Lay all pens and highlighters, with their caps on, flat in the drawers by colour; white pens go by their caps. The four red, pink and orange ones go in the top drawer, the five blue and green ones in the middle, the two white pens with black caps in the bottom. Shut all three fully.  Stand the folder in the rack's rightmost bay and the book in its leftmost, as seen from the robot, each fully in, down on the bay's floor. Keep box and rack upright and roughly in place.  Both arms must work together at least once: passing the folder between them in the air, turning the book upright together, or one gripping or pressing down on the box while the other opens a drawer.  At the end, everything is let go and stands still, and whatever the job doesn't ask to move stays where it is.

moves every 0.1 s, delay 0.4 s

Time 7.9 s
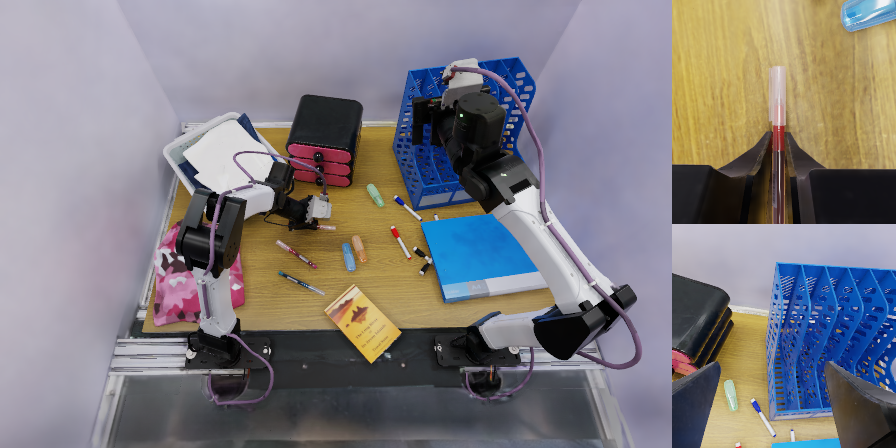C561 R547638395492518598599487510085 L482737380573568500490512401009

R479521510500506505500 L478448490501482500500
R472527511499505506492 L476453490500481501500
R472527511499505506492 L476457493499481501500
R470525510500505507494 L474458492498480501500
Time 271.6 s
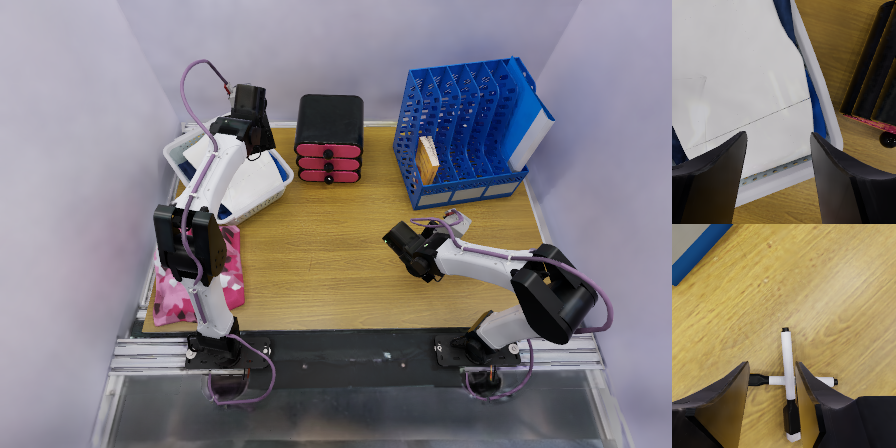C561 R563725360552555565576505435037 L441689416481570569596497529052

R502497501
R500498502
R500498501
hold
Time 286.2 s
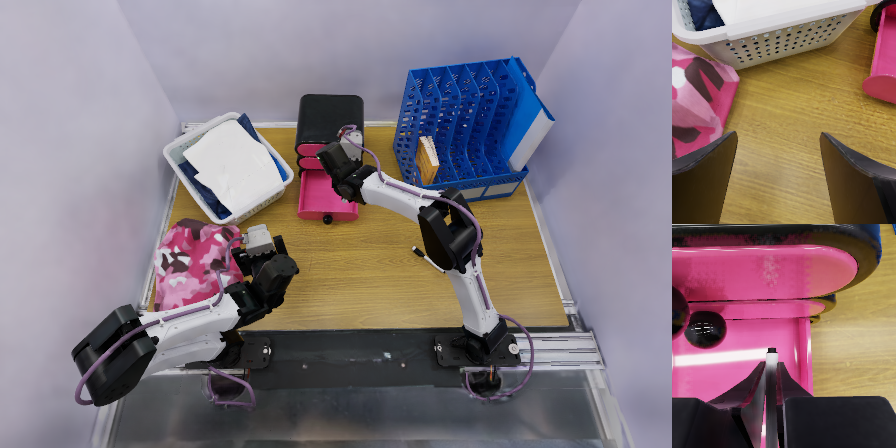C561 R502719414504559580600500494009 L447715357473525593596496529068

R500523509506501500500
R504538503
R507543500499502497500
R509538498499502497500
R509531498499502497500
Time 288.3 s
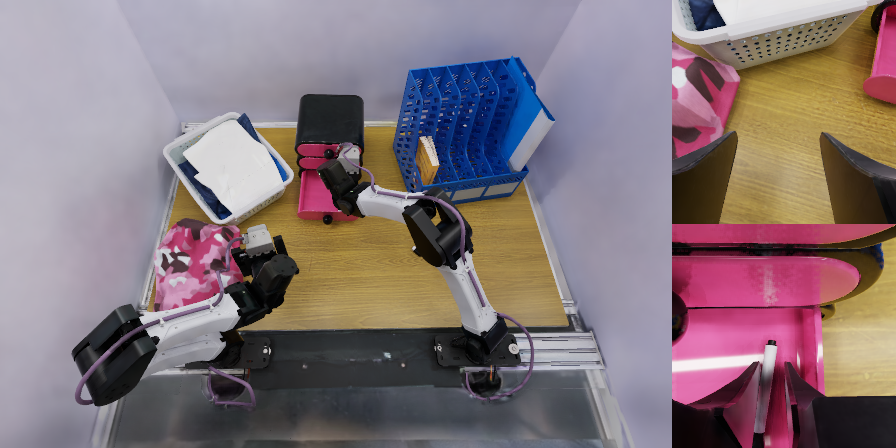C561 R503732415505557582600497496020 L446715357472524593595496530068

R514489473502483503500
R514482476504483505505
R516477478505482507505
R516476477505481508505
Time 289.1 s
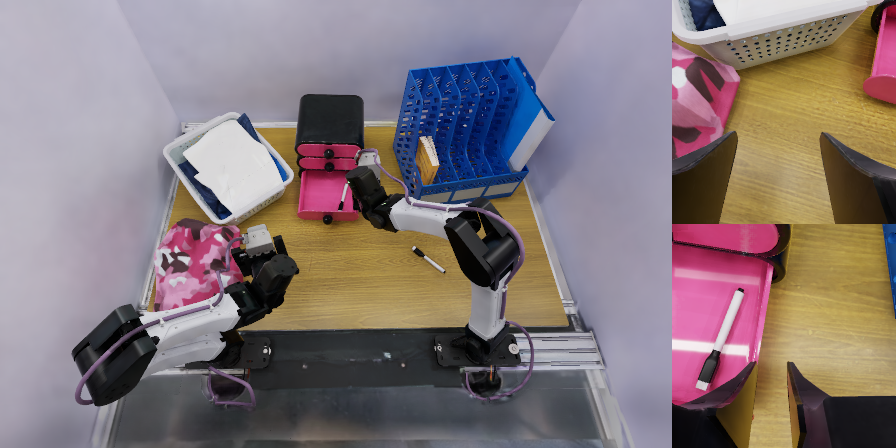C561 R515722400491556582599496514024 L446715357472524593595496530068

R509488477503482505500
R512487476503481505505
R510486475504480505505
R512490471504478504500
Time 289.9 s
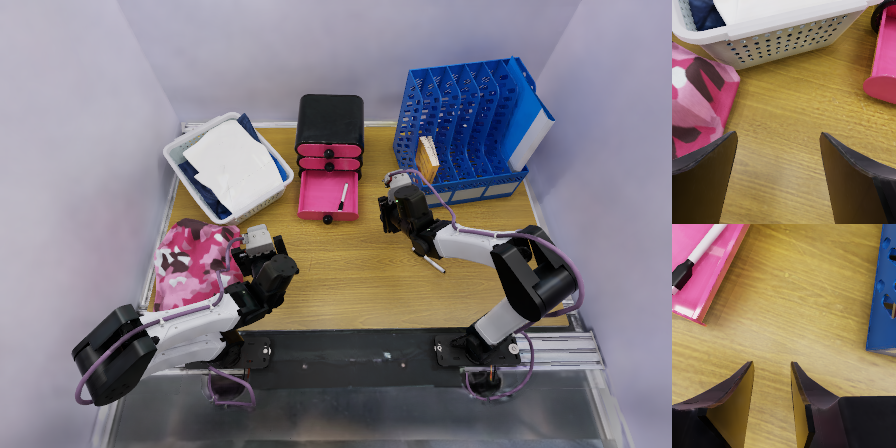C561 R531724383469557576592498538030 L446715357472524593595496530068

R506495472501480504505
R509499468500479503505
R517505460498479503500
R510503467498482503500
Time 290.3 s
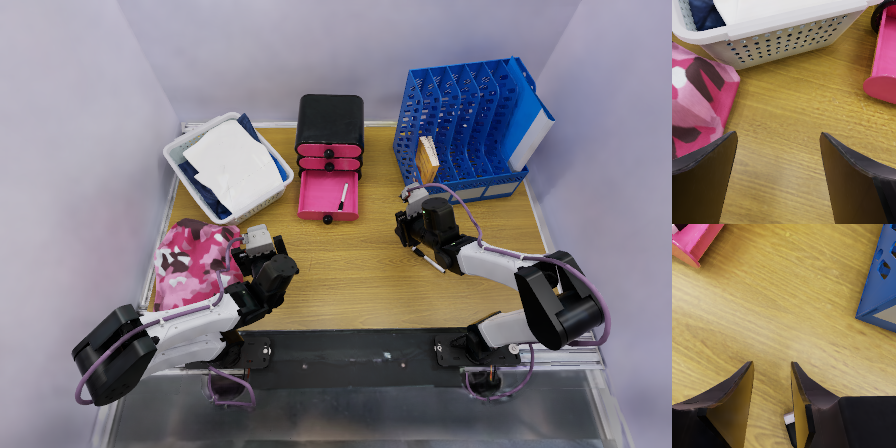C561 R540725374459556571586499551030 L446715357472524593595496530068

R508502467499481503500
R507502466498481504500
R511504464498482504500
R512502470498486504500
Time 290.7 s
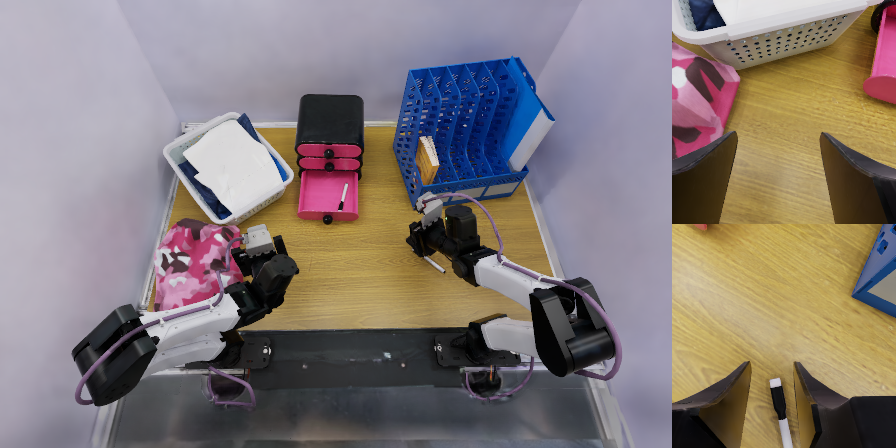C561 R548725368451555567580499560034 L446715357472524593595496530068

R507501475498487504500
R503501479498489504500
R501500481498491504500
R497499483499492504500
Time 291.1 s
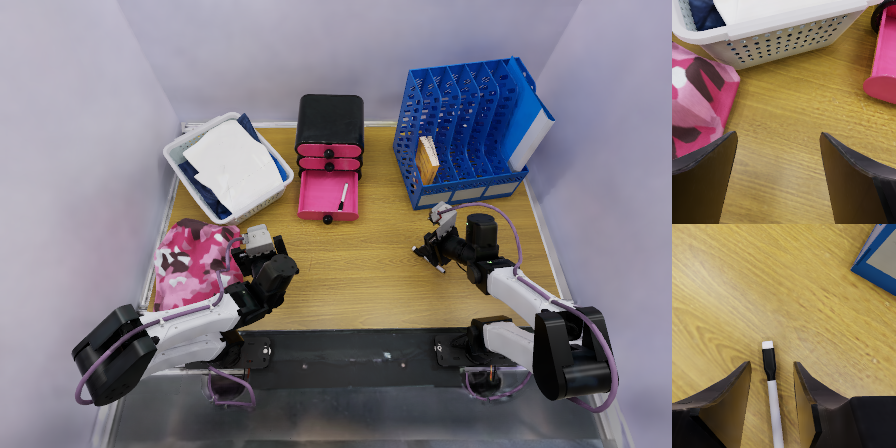C561 R555726361445555563575498566034 L446715357472524593595496530068

R496498485499492505500
R496499486498493505500
R498499487498494505500
R498498487498494505500
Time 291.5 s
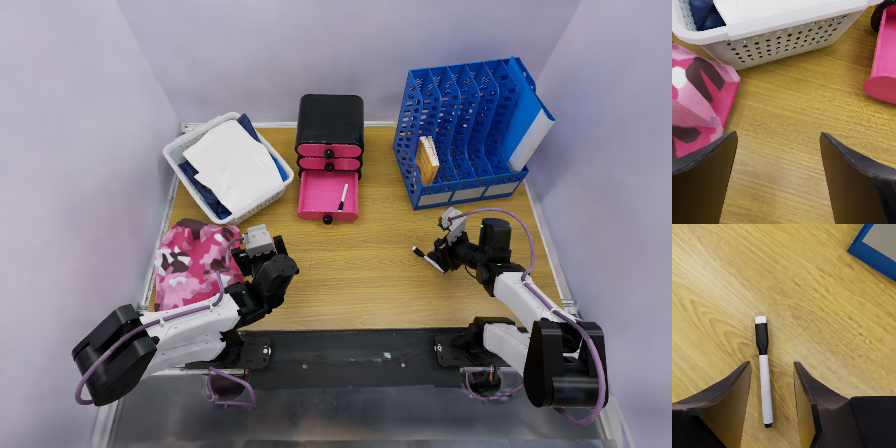C561 R560727358444555562573497569034 L446715357472524593595496530068

R497497487498494505500
R493496488499493505500
R490496490499493505500
R488495491499493506500
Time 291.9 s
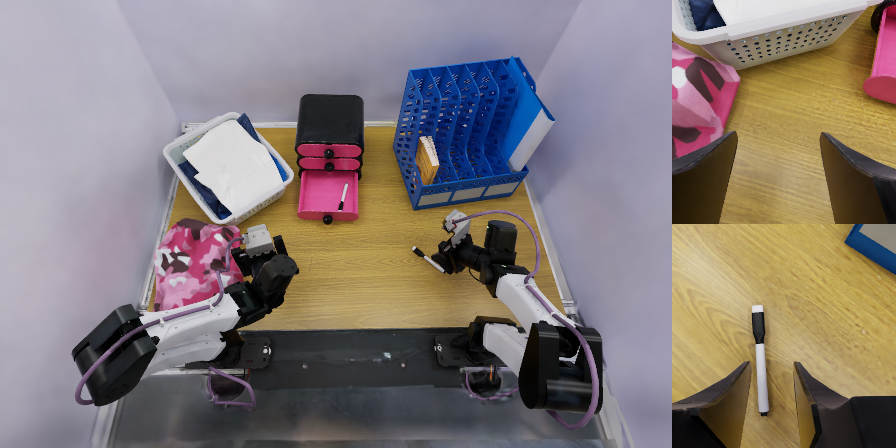C561 R563727357444555562572497569034 L446715357472524593595496530068

R489495492499494506500
R489495492499495506500
R489495492499495506500
R491495493499496505500
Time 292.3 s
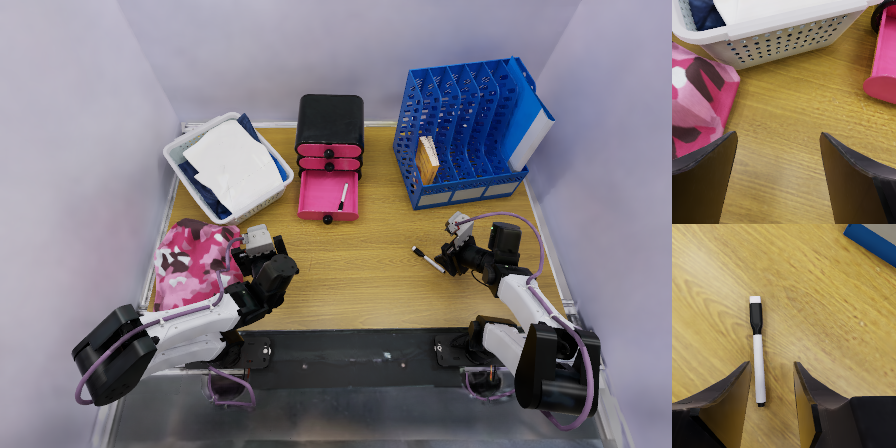C561 R564728356444556561572496569034 L446715357472524593595496530068

R493497495499496504500
R495498497499498503500
R497499499
hold
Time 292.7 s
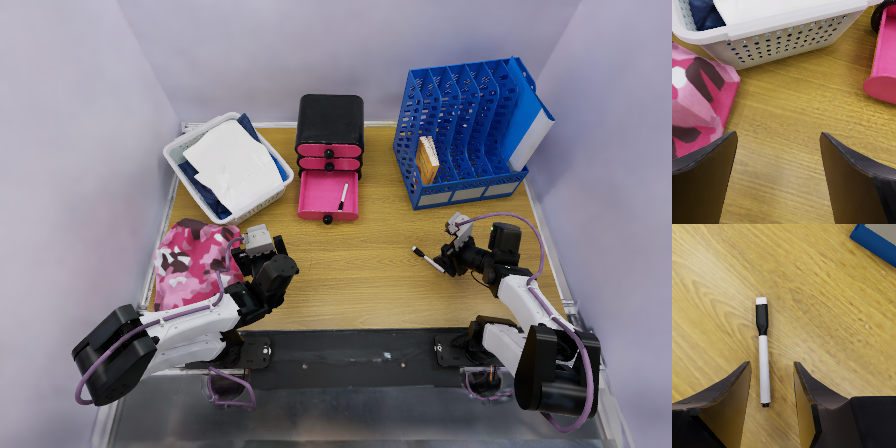C561 R563727355441555560570498571034 L446715357472524593595496530068

hold
hold
hold
hold
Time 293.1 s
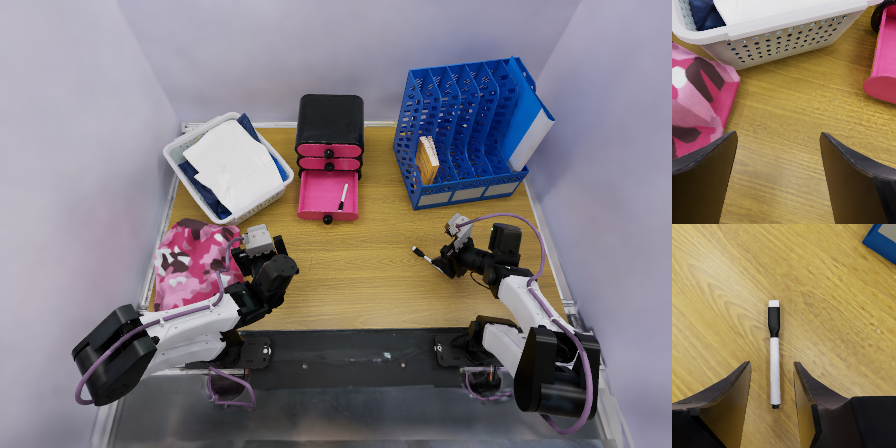C561 R561726354438553558568501573034 L446715357472524593595496530068

hold
R501499502
R501499502
R501499502
R499503509503501499506
R497506517506501499506
R494513516506501499506
R493519511504500499500
R495517508503500499500
R498515508503500499500
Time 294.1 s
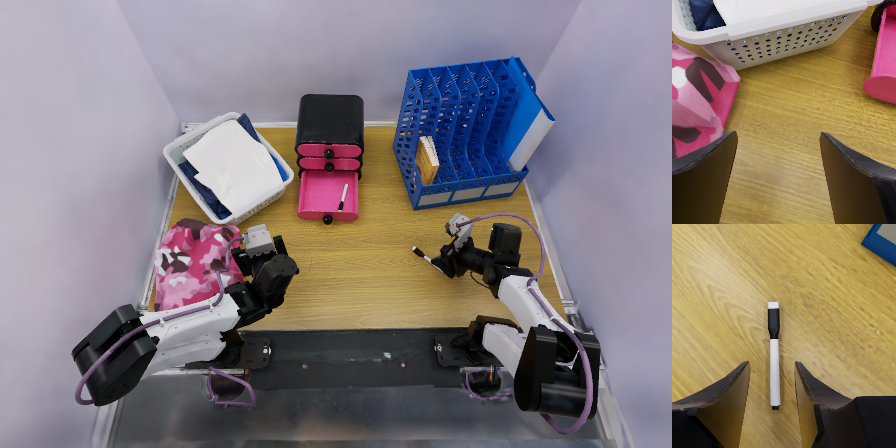C561 R561726355438552558569501573038 L446715357472524593595496530068

R500513506503501498500
R500512504503501498500
R499512502503501498500
R500512502502500498500
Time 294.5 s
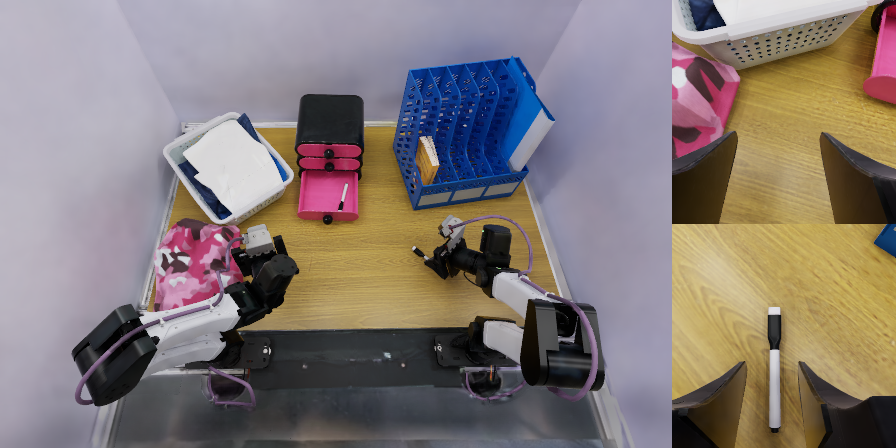C561 R559733356437552557568501574042 L446715357472524593595496530068

R500512499500500499500
R500510498499500499500
R500509496499501499464
R501509494498501498464
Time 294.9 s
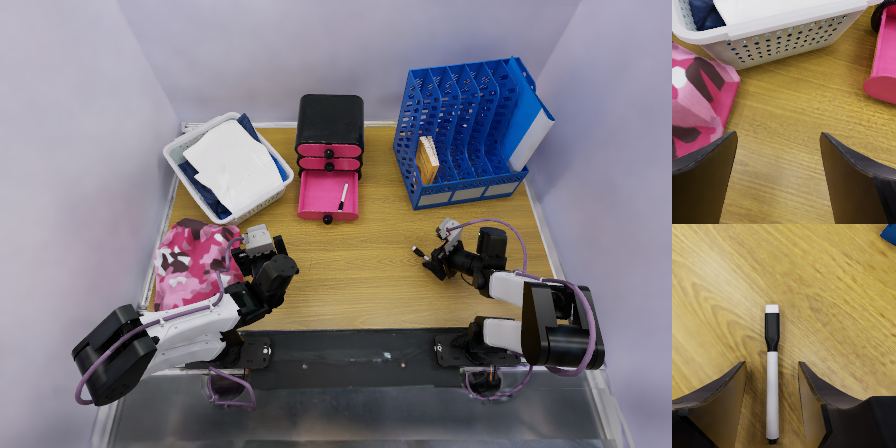C561 R558737357437552557568501574042 L446715357472524593595496530068

R501509493497501498476
R501509493496501498500
R501509493496501498500
R501509493496501498500
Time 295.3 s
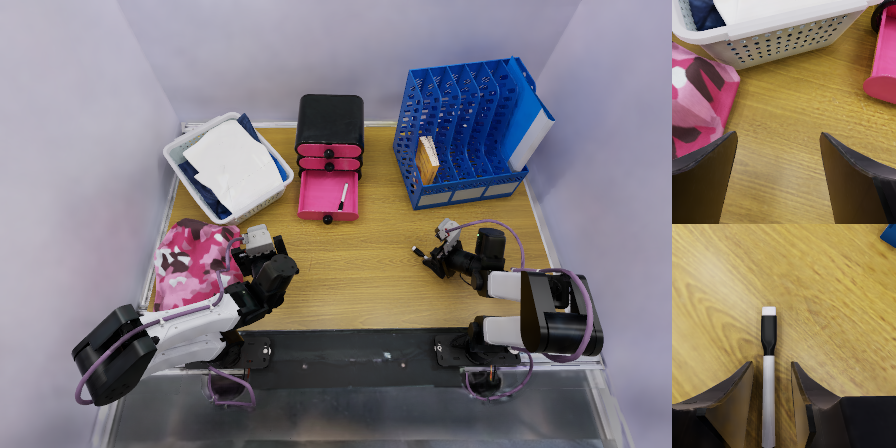C561 R558737358436550558567500574019 L446715357472524593595496530068

R501509493496501498500
R501509493496501499500
R502504486492500499500
R501500479487500500500
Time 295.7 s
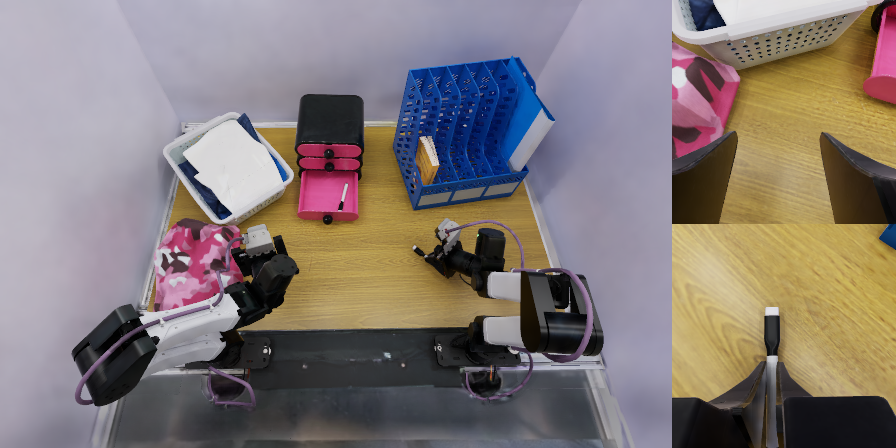C561 R558737358437550559567499574008 L446715357472524593595496530068

R505489483488502500500
R509480490491505500500
R505470509496511499500
R499461526500517499500
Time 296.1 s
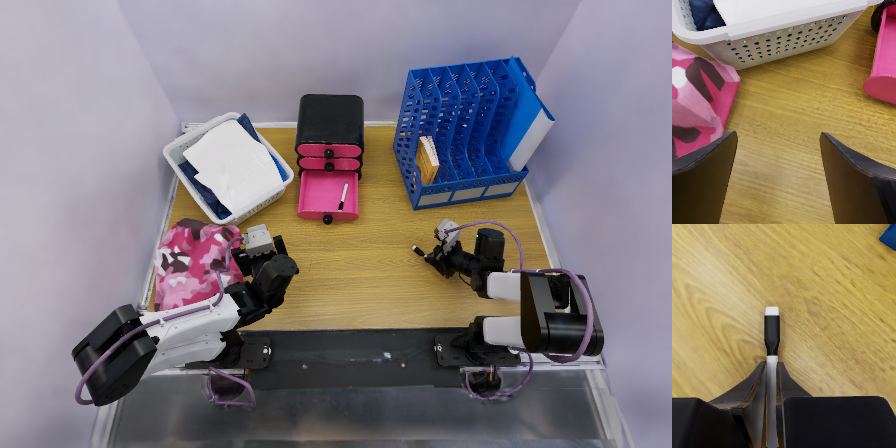C561 R558737357437551558568499574008 L446715357472524593595496530068

R488459536502520499500
R479459540502521500500
R484466535503519501500
R483466536503519501500
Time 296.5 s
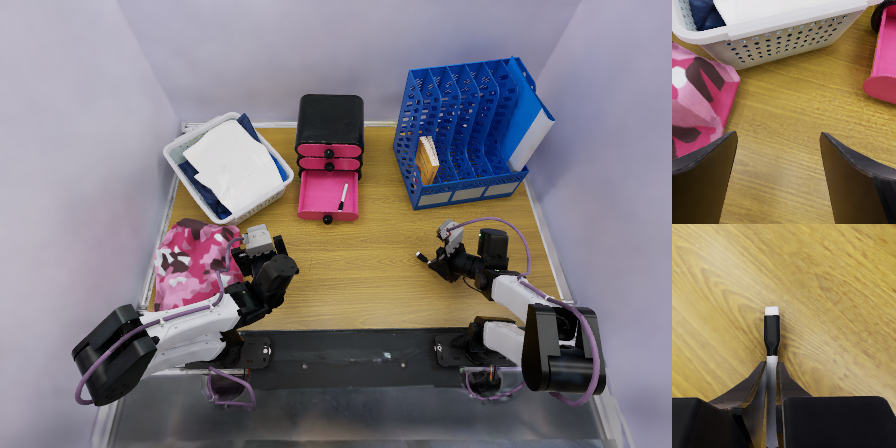C561 R559735353441559556572506569008 L446715357472524593595496530068

R480466536503519501500
R475464536503517501500
R470461537504516501500
R471462537504517502500
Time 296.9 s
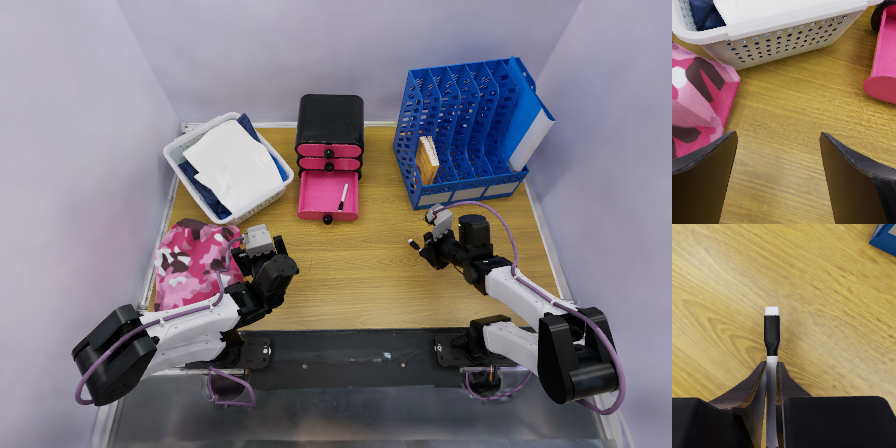C561 R552728359451563561580505560008 L446715357472524593595496530068

R470464535503516502500
R467466535503515502500
R466468535503515502500
R469471532503514502500
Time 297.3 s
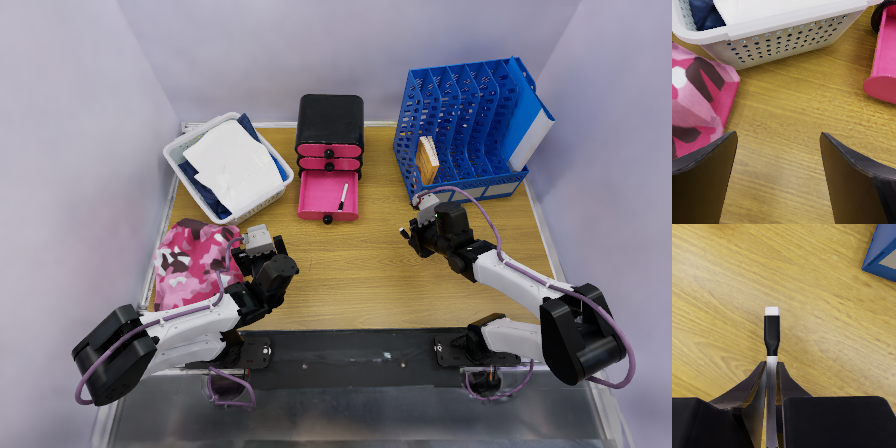C561 R544723365461566564587504550008 L446715357472524593595496530068

R468474532502514503500
R467476533502515503500
R471477530503513503500
R469480530502514503500
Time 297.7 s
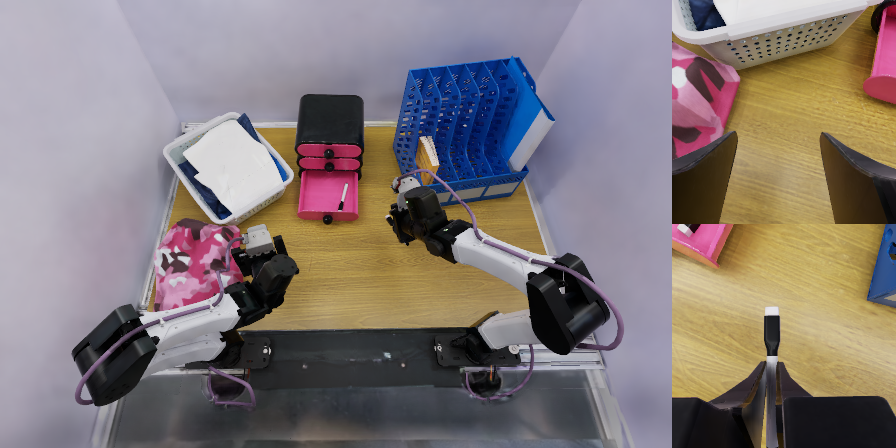C561 R533718373470568566592502540008 L446715357472524593595496530068

R468482530502514502500
R473482527503512503500
R471485527502512503500
R472488526501513502500
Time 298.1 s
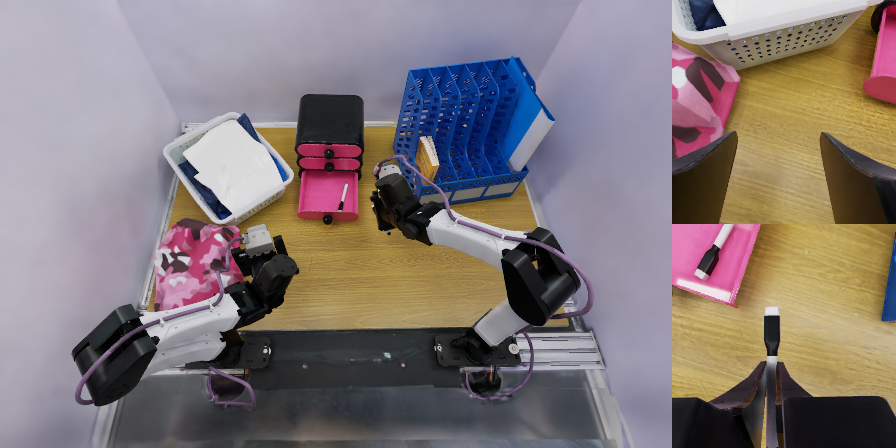C561 R524717379478571567595501530008 L446715357472524593595496530068

R466488532501514502500
R463491531501514502500
R468493526501514501500
R472492525501514501500
